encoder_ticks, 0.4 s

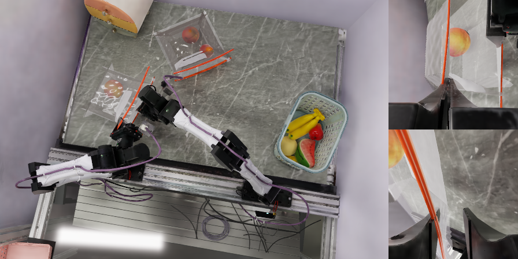R joints 63 137 118 -35 -1 83, 244 249 73, 26 52 -81, -26 -77 -58, 31. L joints -67 29 33 -60 -66 -2, 173 292 183, 93 14 -34, -16 -67 -73, 1. Camera -52 -11 1371, 19 3 -98, 17 -99 0
2761,3607,3392,1649,2039,2991,31,1290,2373,2426,1363,1298,2022,1

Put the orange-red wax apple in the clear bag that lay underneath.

2759,3544,3346,1638,2023,2979,30,1294,2375,2428,1366,1311,2024,1
